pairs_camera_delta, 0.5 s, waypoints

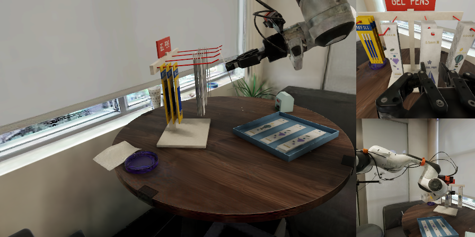R 168 -170 765, -89 32 33, 19 -40 90, 32. Camera 386, -9 -91 -39

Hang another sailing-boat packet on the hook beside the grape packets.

position x=-33 y=+11 z=+13 rotation rx=+2.2 ry=-4.1 rz=+10.2 grip=-32
